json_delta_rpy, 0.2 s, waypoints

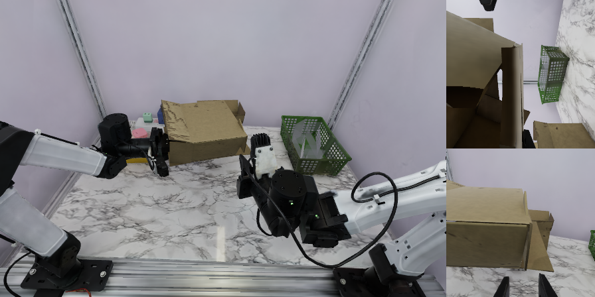R 179 -39 288, 95 30 -2, 30 -95 3, 25. L 279 131 235, 16 -99 -2, -2 1 -100, 2. Camera -207 31 640, 77 -2 -64, 1 -100 5

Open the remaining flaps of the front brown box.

{"right": {"position": {"x": 22.6, "y": 5.1, "z": 1.6}, "rotation": {"roll": 3.2, "pitch": 0.2, "yaw": -0.1}, "grip": 0.23}, "left": {"position": {"x": 0.0, "y": 0.0, "z": -0.1}, "rotation": {"roll": -0.1, "pitch": -0.5, "yaw": 0.4}, "grip": 0.00}}
